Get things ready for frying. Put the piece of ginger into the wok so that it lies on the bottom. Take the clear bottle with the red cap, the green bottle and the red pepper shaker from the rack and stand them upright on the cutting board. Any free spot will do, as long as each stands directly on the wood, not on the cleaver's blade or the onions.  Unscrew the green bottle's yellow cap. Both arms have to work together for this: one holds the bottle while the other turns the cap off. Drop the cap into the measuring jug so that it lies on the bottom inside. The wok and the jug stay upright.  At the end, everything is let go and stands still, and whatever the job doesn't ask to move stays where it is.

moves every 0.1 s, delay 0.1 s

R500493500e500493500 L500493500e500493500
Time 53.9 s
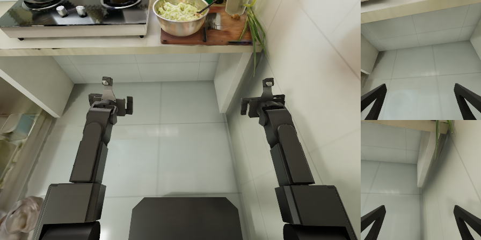C559 R580630349508553584599485500099e586608232 L440629351490552585599516502100e436608232

R499486500e500486500 L499487500e500486500
R499480500e500479500 L499480500e500479500
R499474500e500474500 L499474500e500474500
R500470499e500469499 L499469500e500469500
R499466499e500466499 L499466500e500465500
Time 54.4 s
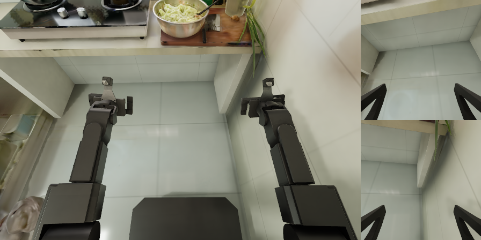C560 R572628352508553584599485500099e579606235 L432627353490552585599516502100e428606235

R499462500e500462500 L499462500e500462500
R499458501e500458500 L501458501e501458500
R499458501e499454499 L500457501e501454500
R499458501e497450499 L499457502e501450500
R498457501e496447499 L498457502e502446500
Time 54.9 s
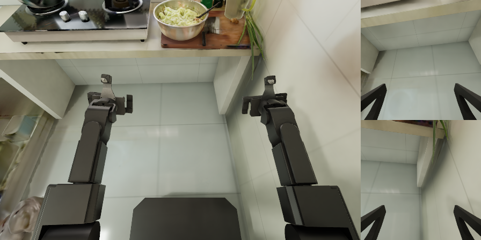C560 R572628349508555583599485501099e581608233 L433627350490553584599515503100e429608232

R498456502e496443499 L498457502e503443499
R498456502e495439499 L499457502e504439498
R498455503e493436499 L499457502e505435498
R498462504e491439499 L499463502e506439498
R498468504e490443499 L499471501e507442497
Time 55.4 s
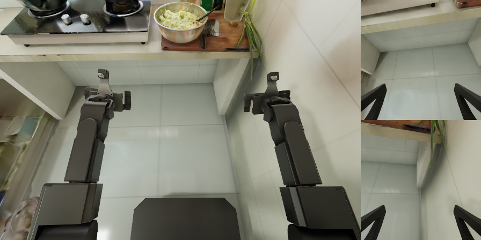C559 R573621348509555583599485500099e581605231 L434619350490553584599515502100e427605233

R498473503e490445498 L499476500e508444496
R499476502e490448498 L499480499e508447496
R499480501e490451498 L499483499e508450496
R498482501e491454498 L499486499e508453496
R498483500e491456498 L499486498e507456497
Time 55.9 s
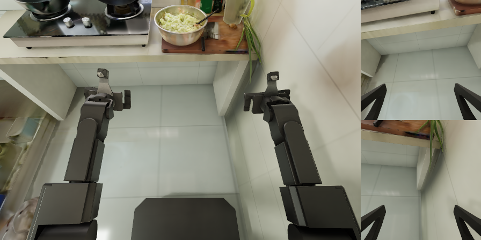C560 R576623350508553584599485500099e585606233 L437620352490551585599515502100e431606234

R498483500e491460498 L499485499e507459497
R498483500e492462498 L499484499e507462497
R500483500e493465498 L500486499e507465497
R501483500e495467498 L502485499e507468498
R501484499e496470498 L501485499e506471498
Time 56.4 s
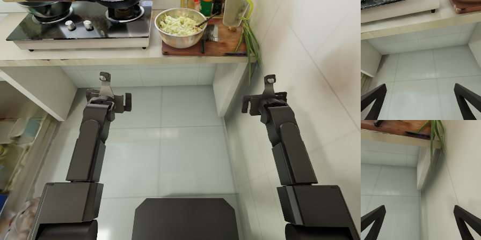C559 R575624352508554584599485500099e583605235 L437623354490552585599517501100e431605237

R500484499e497473498 L500484499e504473498
R500483500e497475499 L499483499e502475499
R500483500e498478500 L500483500e502478499
R500483500e499481500 L500484500e501481500
R500485500e500484500 L500485501e501484500
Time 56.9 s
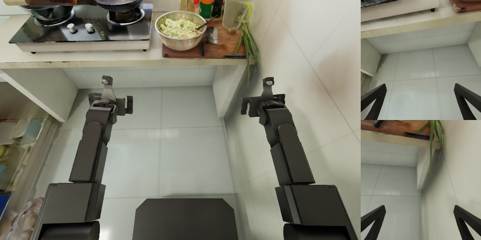C560 R577629348509554584599485499099e583607231 L439628351491552585599516501100e433607233

R500488500e500487500 L500487501e501487500
R500491500e500490500 L500491501e501490500
R500494500 L500493501
R500496501 L500495501
R500498501 L500497501
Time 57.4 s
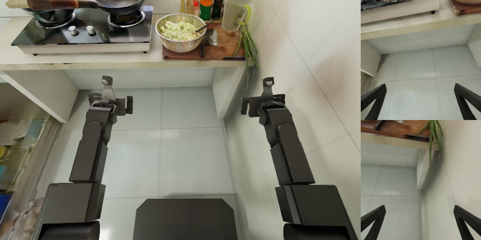C560 R575626349508554584599485500099e582605231 L436625350490553584599516502100e431605232

L500498501
L500498501
L500498501
L500498501
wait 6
R490499491502496501500 L507490496501499499500
R481499483503493503500 L513481492502498498500
R466503466504487505500 L526466485504497497500
R457503457507483506500 L532456481506496496500
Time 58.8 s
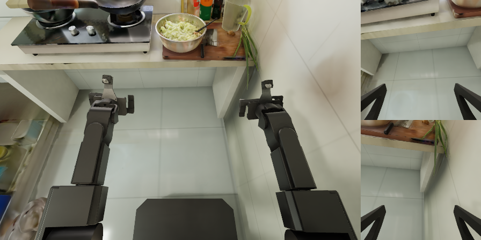C560 R569626346500550587599489506099e582605227 L438622348488552584599515505100e434606231

R453502452507482506500 L539448479508496494500
R453501452507482506500 L542447478507496495500
R452498454508481506500 L542447479507497495500
R453499453507481506500 L542448480507497494500
R454501452506482506500 L534455482507497495500e516500500
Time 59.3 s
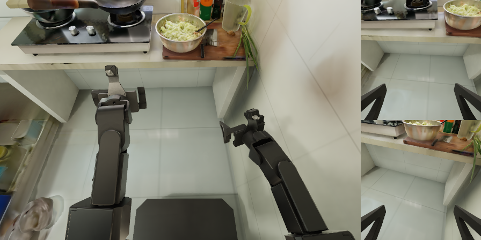C560 R545627324466534588593497537099e585603208 L453601338482547586598507517100e449608225

R454502453506482506500 L531462485506499495500e506499503
R459502459506484505500 L522472489504501500500
R466503465504486504500 L514479491503500499500
R476503474502490502500 L511489494e491499505
R483504480501493501500 L509494497e483498507
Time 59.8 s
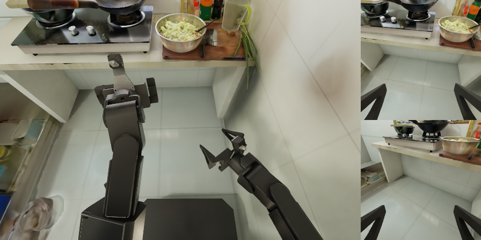C560 R525626305441519578580500561099e588600200 L463588332480543588597499523100e455609226

R491503488500496501500 L505495500501503503500
R497504493 L500495501501502502500
R501504496 L502495501
R501503496 L501495501
R500504496 L500495501
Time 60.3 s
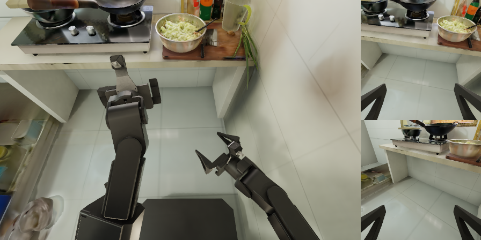C560 R522626302437517576577500564099e588600200 L464588331481543588598499522100e453609227

R500503496 L501497500
R499503497 L501498500
R500501498
hold
hold
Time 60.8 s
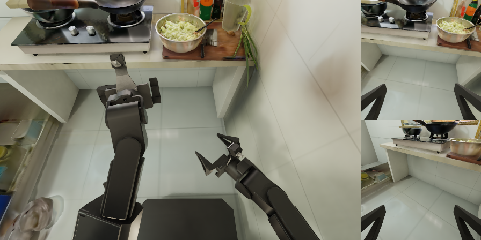C560 R522627301437518575577500564099e588600199 L464587331482542589598499521100e452609228

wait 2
B505502496
B509504493
B514505491
B517507490
B519507490
B519508490
B519508490
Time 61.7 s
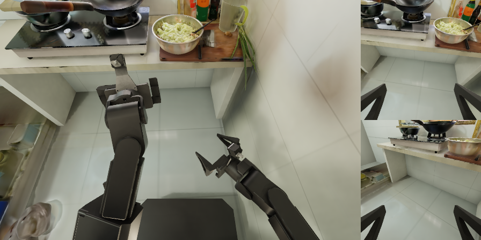C560 R521627300437518575577501564099e588600198 L464587330482542589598499520100e451609226

B519508490
B519508490
B519507489
B519507489
B520507490
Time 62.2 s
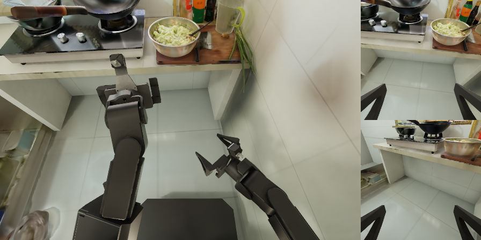C560 R522626302437518576577501564099e588599199 L464586332482542589598499520100e451608228

B519508490
B519508490
B519508490
B519508489
B519508489
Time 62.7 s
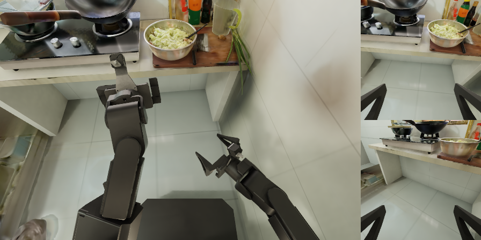C560 R522628304437518576577501564099e588600202 L465587335482542589598499520100e451609231

B519508490
B519508490
B519508490
B519508490
B519508490
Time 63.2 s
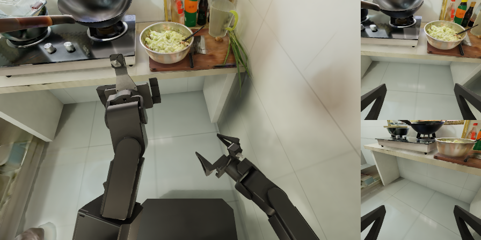C559 R521629304437518576577501564099e587602201 L464589335482542589598499520100e450611231

B519508490
B519508489
B520507489
B520507489
B519507490
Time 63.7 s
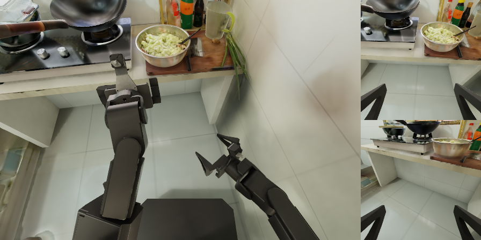C559 R519631304437518575577501564099e586603202 L462591335482542589598499520100e449612231

B519508490
B519508490
B519508490
B519508490
B519508490
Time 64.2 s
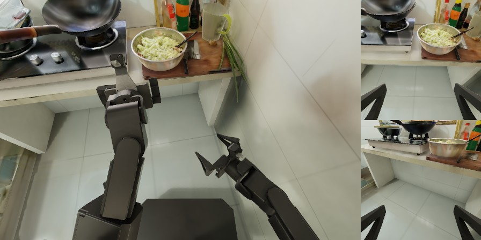C559 R524626303436518575576501565099e591599201 L466586333481542589598499521100e454608229

B519508490
B519508490
B519508490
B519508490
B519508489
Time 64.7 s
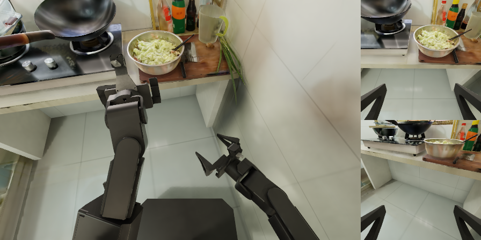C560 R521630303437518576577501564099e587603201 L464590334482542589598499520100e450612230

B519508489
B519508490
B519508490
B519508490
B519508490
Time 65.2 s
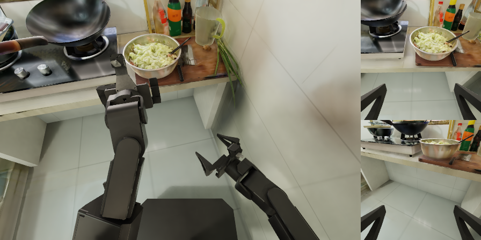C560 R522630302437518576577501564099e588602200 L464589333482542589598499520100e451611229

B519508490
B519508489
B519508490
B519508490
B519508490
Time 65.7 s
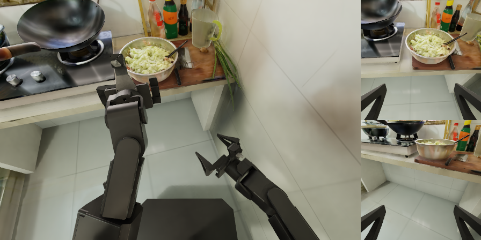C560 R522629303437518575577501564099e589602201 L464589333482542589598499520100e451611230

B519508489
B519507489
B518507490
B518507490
B518508490
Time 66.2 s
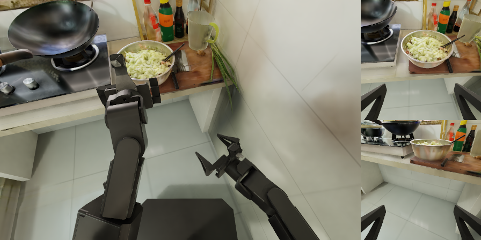C559 R521626305437518575576501564099e588599204 L463586336482542589598499521100e450608232

B519508490
B519508489
B519508490
B519508490
B519508490
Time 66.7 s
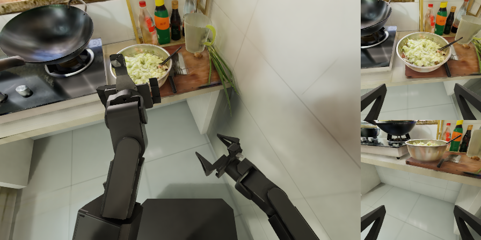C560 R521627301437518576577501564099e587599199 L463587332482542589598499520100e450608228

B519508490
B519508489
B519508489
B519508489
B519508490
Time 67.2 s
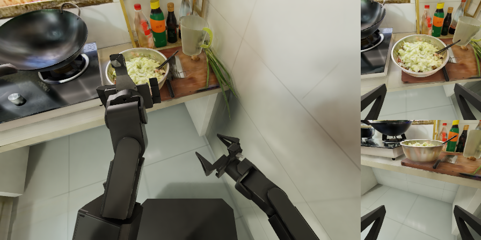C559 R521628304437518575576501564099e587601203 L463588335482542589598499521100e450610231

B518508490
B518508490
B518508490
B519508490
B519508490
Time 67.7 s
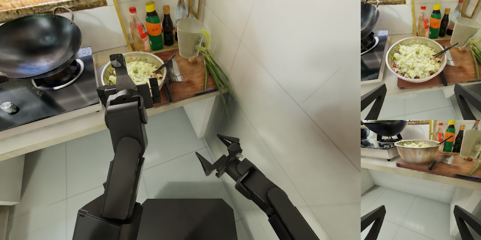C560 R526631300437518576577501564099e592604197 L469591330482542589598499520100e455613227

B519508490
B519508490
B519508490
B519508489
B519508489
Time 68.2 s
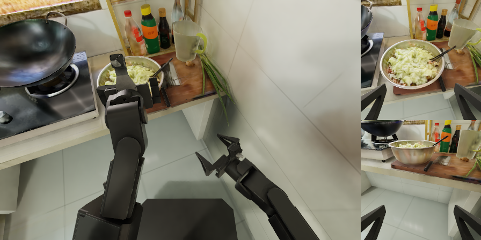C560 R523629302437518576577501564099e589602199 L466589332482542589598499520100e452611229

B519508490
B518508490
B518508490
B518507490
B519507490
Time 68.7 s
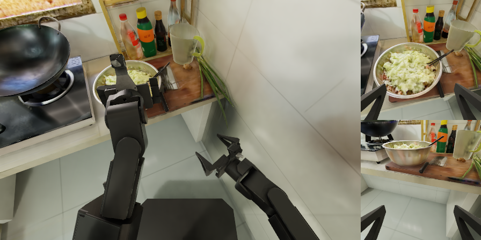C560 R526626301437518576577501564099e592598199 L468586332482542589598499520100e455607228

B519507490
B519507490
B519507489
B519507489
B520506489
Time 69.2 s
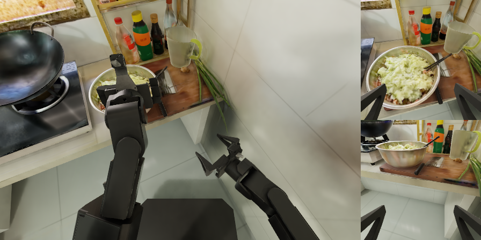C560 R524630303439518577578501562099e588603199 L468590335484542589598499517100e452612232

B520506490
B520506490
B520506490
B520506490
B519506490
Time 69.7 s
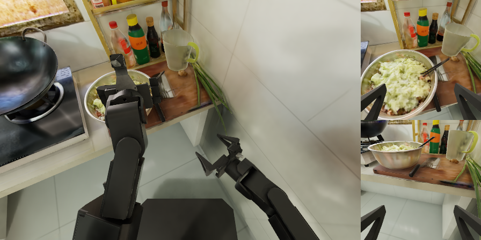C560 R522629301436518575576501565099e589601199 L465589331481542589598499521100e452610227

B519506490
B519506490
B520506490
B520506490
B520506490
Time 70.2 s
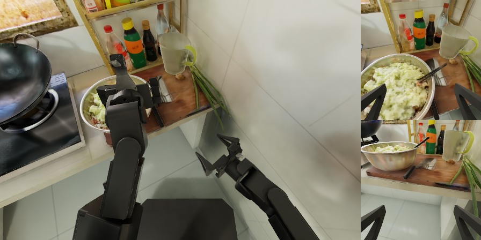C560 R524628300436518574576501565099e592601199 L466588330480542588598499522100e454610226

B520506490
B520506489
B520506489
B519506490
B519506490
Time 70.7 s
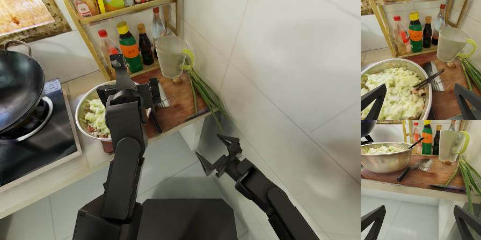C559 R522628302437518575577501564099e588600200 L464587332482542589598499520100e451609228

B519506490
B520505490
B520505489
B520505490
B520506490
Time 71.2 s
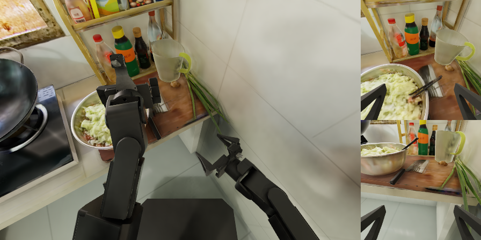C559 R525626303437518575577501564099e591598201 L467585334482542589598499520100e454607230

B520506490
B519506489
B519506489
B519506490
B520506490
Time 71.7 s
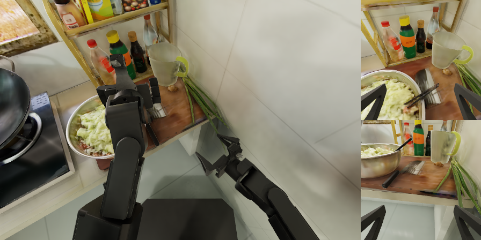C559 R521627304437518575577501564099e587599202 L463587334482542589598499520100e450608231

B520506490
B520506490
B520506490
B520506490
B519506490
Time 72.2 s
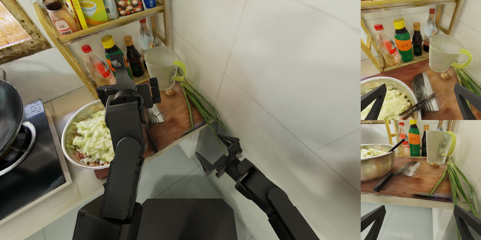C560 R524624298437518576577501564099e590597196 L466584329482542589598499520100e453606225

B519506490
B519506490
B520506490
B520506490
B520506489
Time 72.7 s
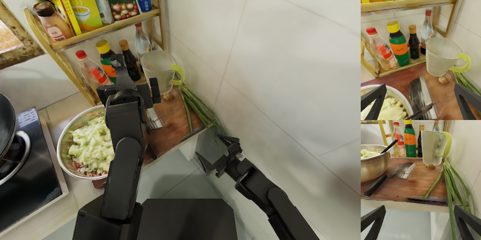C559 R523627302437518575577501564099e589600200 L465587333482542589598499520100e452609229

B515505493
B510503496
B506501498
hold
hold
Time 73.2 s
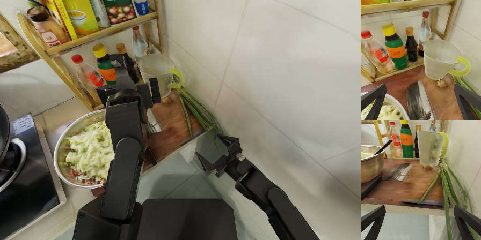C559 R522634302436518575576501565099e589606201 L464593332481542589598499521100e452615229

hold
hold
L507506507498500500475
L514513513496499499475
L528524525492500499488
L541532532490501497500e515495538
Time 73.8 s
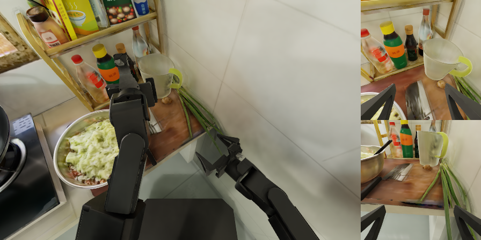C559 R522634302436518575576501565099e589606201 L466596335480545587597500522073e453615232

L543540535489501497500e511492542
L542544534488503500500
L531554525489501500500
L529558518492501498500e509494519
L514557508493500500500e496496512
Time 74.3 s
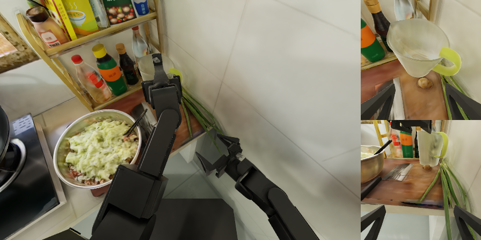C559 R522634302436518575576501565099e589606201 L483615350483558580597497522074e461612246

L504549504496502504500
L496537501497500503500
L495528498497499502500
L497515499e490498505
L497508498e490498505
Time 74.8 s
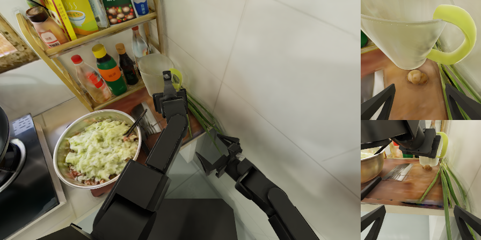C559 R522634302436518575576501565099e589606201 L487633352484561577598498522074e461612249

L497502501500502503500
L497499502
L498500502
L498500502
L498500501
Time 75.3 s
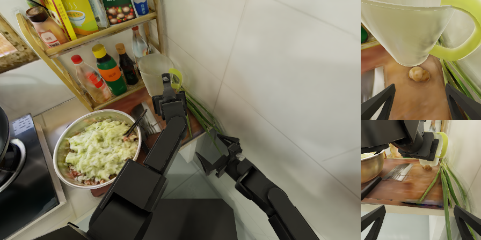C559 R522634302436518575576501565099e589606201 L486634352483562577598499522074e459612249

hold
hold
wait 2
L498512507
L495523514
L491533518
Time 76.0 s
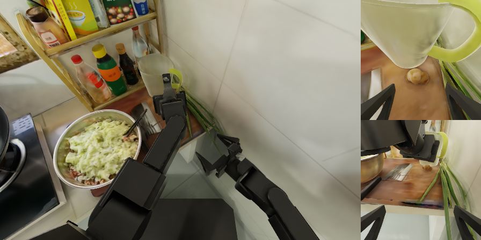C559 R522634302436518575576501565099e589606201 L487637354485560578598499520074e458611251

L489535520498498501500e498491523
L492528516497498500500e498491523
L492518514498499502500
L496510507
L499505501
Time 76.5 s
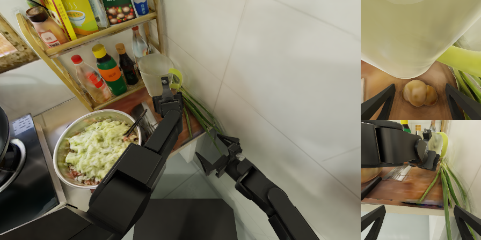C559 R522634302436518575576501565099e589606201 L483649363483561577598500521074e457608259

hold
L502499499
hold
hold
L501499499500500500460
L500499500500500500460
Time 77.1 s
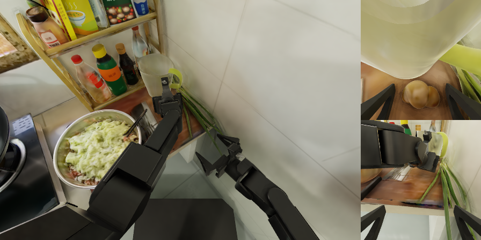C559 R522634302436518575576501565099e589606201 L483649363483562577598500521066e457608260

L500499500500500500460
L500499500500500500460
L501499500500500500460
L501499500500500500460
L502492496
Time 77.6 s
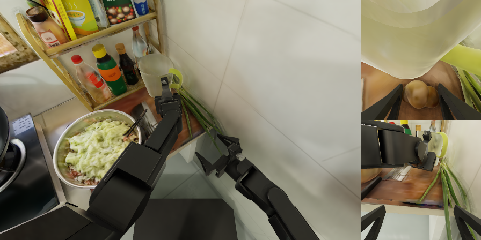C559 R522634302436518575576501565099e589606201 L483649363483562577598500522051e457608260

L503484491
L505475489
L507471488503501499490e487501495
L505474491503501500490e484499499
L501478495503503502490
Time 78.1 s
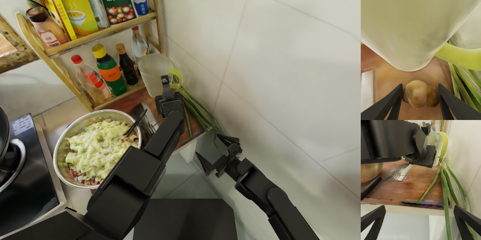C559 R522634302436518575576501565099e589606201 L484643358482563575597499524051e456609257

L500488497502502501490
L501494498
L500498498
L500498498
L500498498
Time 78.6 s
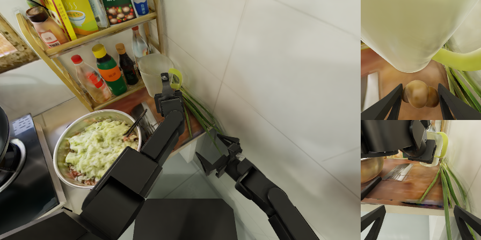C559 R522634302436518575576501565099e589606201 L485639357483562576597499522051e454609257

L499498499
hold
hold
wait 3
L500485498504501501490
L499471496507502501490
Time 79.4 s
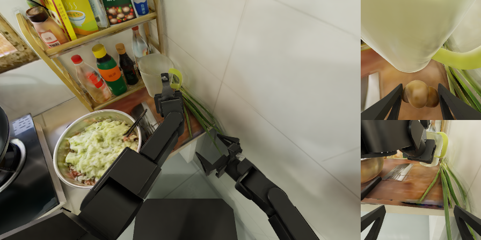C559 R522634302436518575576501565099e589606201 L484638357483561577598500521051e452609257

L499449492511503501490
L499433491515504502490
L494429487516504500490
L485434483514503500490
L468449475510500501490
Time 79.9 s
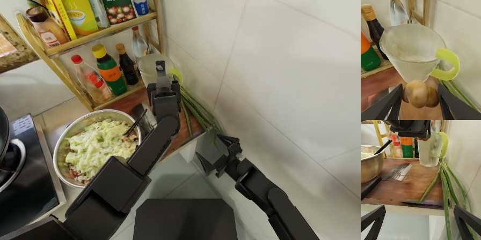C559 R522634302436518575576501565099e589606201 L482613352485544588599500517051e444610252

L457459470507497501490
L447470466505495500490
L442475467504494499490
L436476467503492499490
L438477466502492499490
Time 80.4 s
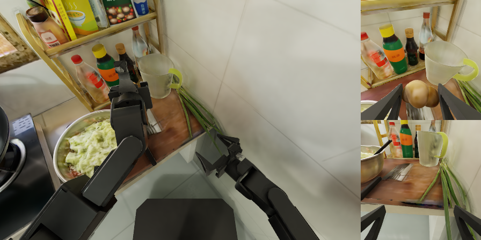C559 R522634302436518575576501565099e589606201 L459598335479537591597501522051e425608239

L439477466502493499490
L438478466502493500490
L436479465501493500490
L438482465499494499490e461471454
L437483465498494500490e462465452
